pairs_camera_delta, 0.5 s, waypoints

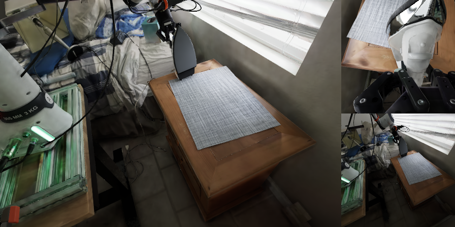R 22 -352 851, 39 90 20, -87 43 -26, 37. Camera 815, -12 -67 -74

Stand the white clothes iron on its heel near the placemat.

position x=+0 y=-3 z=+0 rotation rx=+0.9 ry=-0.2 rz=-0.5 grip=+37
